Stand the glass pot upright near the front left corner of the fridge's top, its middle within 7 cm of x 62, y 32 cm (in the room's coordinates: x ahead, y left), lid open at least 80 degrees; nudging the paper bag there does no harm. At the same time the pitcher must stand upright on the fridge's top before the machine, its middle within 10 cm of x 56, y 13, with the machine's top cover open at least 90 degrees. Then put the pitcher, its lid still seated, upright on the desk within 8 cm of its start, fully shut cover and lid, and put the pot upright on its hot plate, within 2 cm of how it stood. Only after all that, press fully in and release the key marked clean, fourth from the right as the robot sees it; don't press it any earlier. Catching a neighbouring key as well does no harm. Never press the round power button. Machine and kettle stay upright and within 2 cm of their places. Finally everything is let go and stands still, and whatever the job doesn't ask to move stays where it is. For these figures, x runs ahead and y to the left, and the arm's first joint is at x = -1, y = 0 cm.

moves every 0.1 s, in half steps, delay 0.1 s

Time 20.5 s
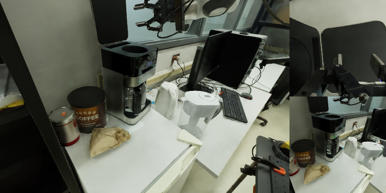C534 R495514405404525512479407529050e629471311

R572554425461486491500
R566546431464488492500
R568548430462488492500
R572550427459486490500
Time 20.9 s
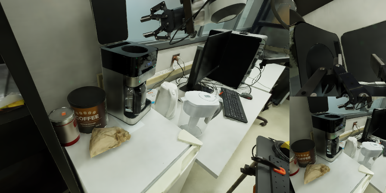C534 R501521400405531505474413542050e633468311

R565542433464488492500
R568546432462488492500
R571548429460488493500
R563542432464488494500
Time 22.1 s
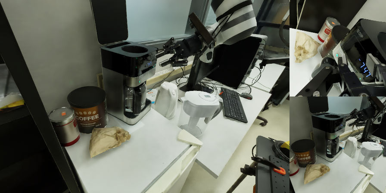C534 R519549386412543482461454579038e637467312

R499550470467508498500
R495558470462510498500
R491564468458512497500
R492548471466510499500
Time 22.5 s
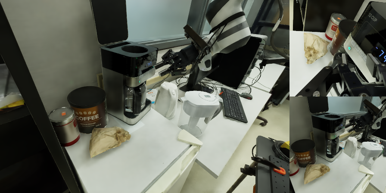C534 R519559384413545480463468587038e634469313

R489556472464510499507
R487562473460512499507
R490546477465510501505
R484554481470510501500
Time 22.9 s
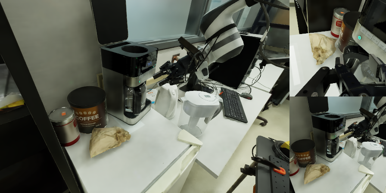C534 R518570382414546478468485593045e630472316

R476556484475508503500
R472554485477508504500
R468550488483504506500
R469542492487502506500
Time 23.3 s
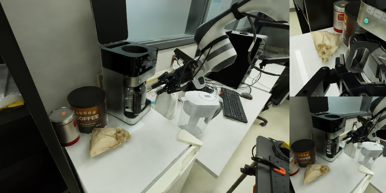C534 R517582380414546476472497596045e625476319

R472530495491502507500
R474520496493502508500
R476512495494502510500
R479504494494502510500
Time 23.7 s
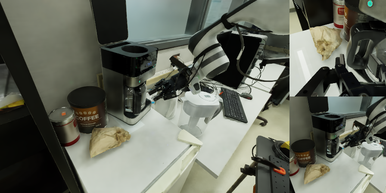C534 R515588380415547476473500596045e621480321

R481500495496500511500
R481500493496500509500
R481500493498500510500
R481500493498500510500
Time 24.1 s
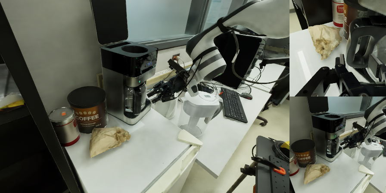C534 R513591380415546476473501596045e619482322

R483496493498500510500
R486492492498500510500
R488486493500500511500
R488484493500500511500
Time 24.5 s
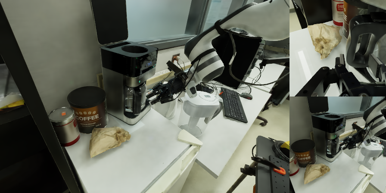C534 R513593380415547476473501596045e618483323

R490482492500500511500
R490484492500500511500
R493486491500498511500
R498490495502498507500
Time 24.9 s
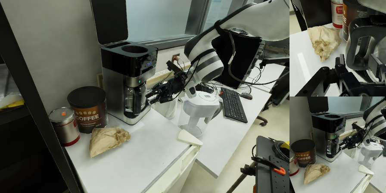C534 R511592380413544476473501596045e618483323

R501494496
R503498497
R502498494
R502500494
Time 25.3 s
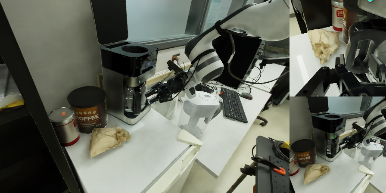C534 R511591380413542475473500596045e618483324

R504500495
R503500497
R503500497
R503498499
R503498499
R503496499
R503496499
R495500496
R485504494
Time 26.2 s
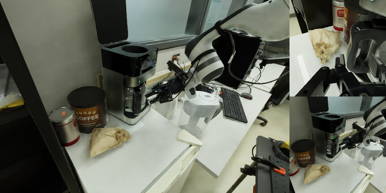C534 R511591379413542475473500596045e618483324

R468514488
R456522485
R457526490
R455532495
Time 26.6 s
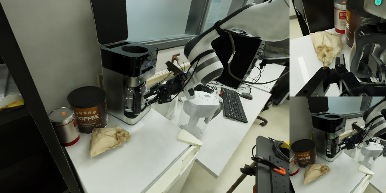C534 R509591377412541474472501596045e618483323

R456532502
R457532507
R460530510
R461530511
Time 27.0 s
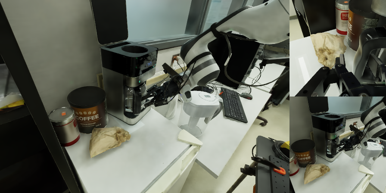C534 R505593374412541474472501596045e616485323

R470526512
R470526512
R468526509
R467526508
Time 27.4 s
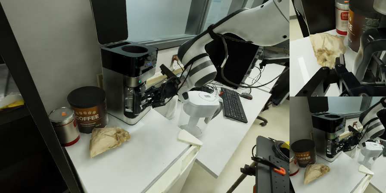C534 R502594374412541474472501596045e614487323

R471526508
R475524509
R480522514
R482520514
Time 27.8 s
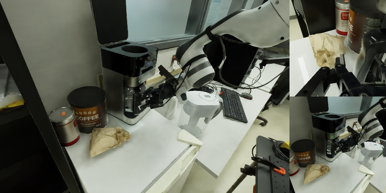C534 R501595373413541474472501596045e613487323

R482518514
R483516511
R487512506
R493508502
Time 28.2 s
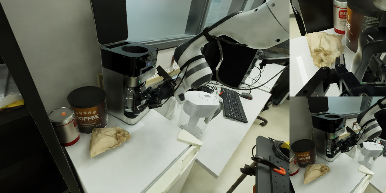C534 R499597375413542475472499596045e612489324

hold
hold
R503496503
R503494503
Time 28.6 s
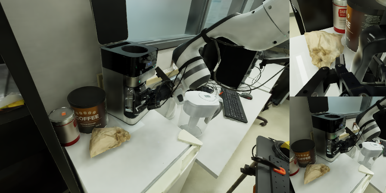C534 R498598375413542475472499596045e611490324

R503496503
R503496503
R503496503
R504496501
R504496501
R504496501
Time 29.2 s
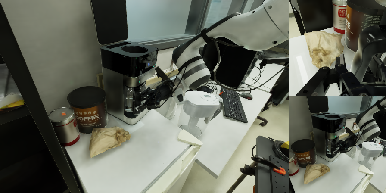C534 R498598375413542475473500596045e611490324

R504496501498500499460
R504496501500500500460
R504496501500498500460
R502498494500498500468
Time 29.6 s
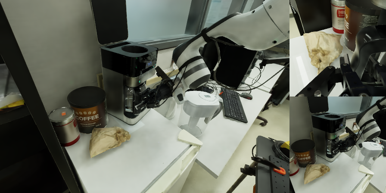C534 R498597376413542476474500596023e611490324

R501500492500498500478
R501500492500498500480
R501500492500498500480
R501500492500498500480
R501500492
R500500494
R500500494
R500500494
R497486497
R492474499
R491474501
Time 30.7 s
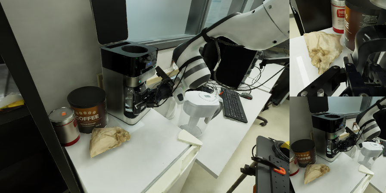C534 R498597376413543475473501596020e611490324

R491474501
R496474500
R503474499
R517476489
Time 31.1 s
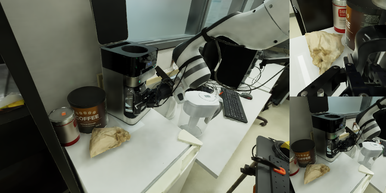C534 R498597375413543475472501596020e611490324

R531474480
R549474468
R563474460
R577476451
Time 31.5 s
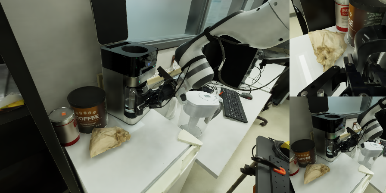C534 R502597373414544474473503596020e613487323

R586476446504500506490
R575474452503500508490
R572470449503500510490
R571466444503498510490
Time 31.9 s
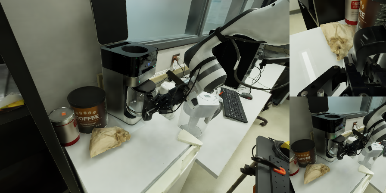C534 R513598365415546473472503596019e618481320

R567464445503496510490
R558462435504492512490
R547460424504488512490
R538460418504484512490
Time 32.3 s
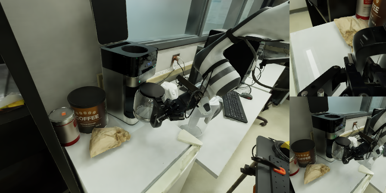C534 R524599354416546470468504595019e624476317

R520458411504478512490
R504460407504474512490
R491460408504472512490
R478460410506472513490
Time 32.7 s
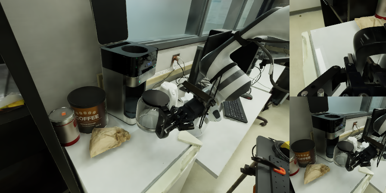C534 R528599341420545461459505591019e626473314

R470462413506472513490
R465464415506472513490
R469464443504480512490
R466468444504478512490
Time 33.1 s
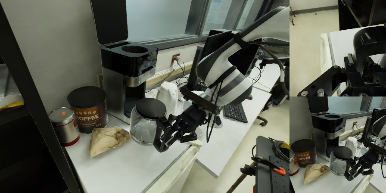C534 R526600326426545450446505584019e625473312

R462474442504476512490
R457478434504472512490
R456480453504478512490
R453490451502476512490
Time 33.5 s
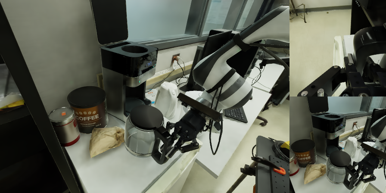C534 R524599313433545441435504576019e623473310

R450500448502474512490
R447506443500470511490
R448504456499476513490
R449506461499478513490
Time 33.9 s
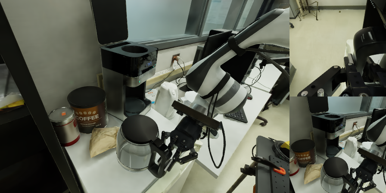C534 R522602304441545434427504568019e620475309

R450506468499482513490
R453504473499482513490
R456500476499484513490
R459496484499488513490
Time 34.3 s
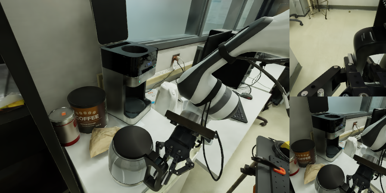C534 R519605297447545428421504561019e615479309

R461494491499492513490
R463494496499494513490
R464494499499494513490
R466496499499496513490
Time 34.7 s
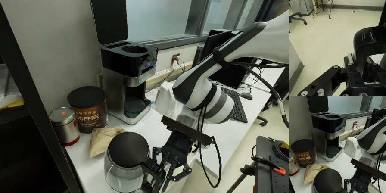C534 R518608294450545426419504558019e612481309

R466494499497496512490
R468494500497498512490
R467494502499498513490
R468494505500498511490
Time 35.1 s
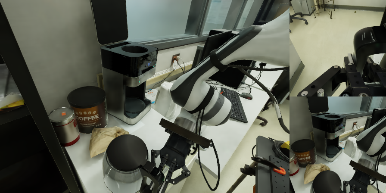C534 R517609292451545425418504557019e611482309

R470494505498500510490
R472492506498500510490
R474492507498500510490
R474492507498500510490
R474492507498500510490
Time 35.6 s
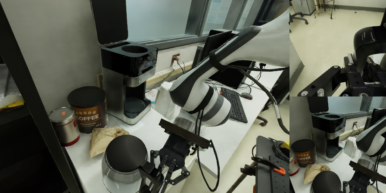C534 R516609292451544425417503556019e611483310

R474492507499500508490
R478492506499502508490
R484492507498502506490
R492492503
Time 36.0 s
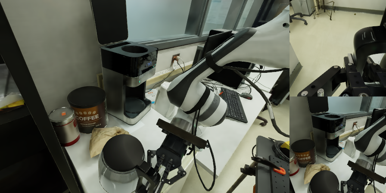C534 R513609293450543425417501556019e610484310

R499492504
R501492503
R503494503
R504496501
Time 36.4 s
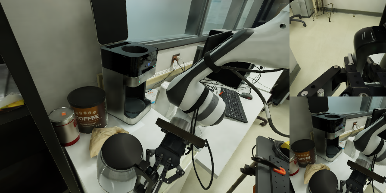C534 R513609293449542425417500556019e609485310

R504496500
R503496499
R503496497
R503496497
R503496497
R503496497
R503496497
R505496498
R505498498
R505500498
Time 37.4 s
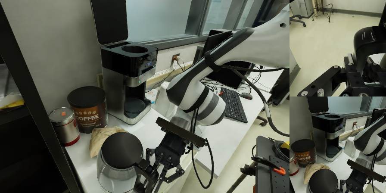C534 R513608293449542425417500556019e609484310

R505500498
R503502499
hold
hold
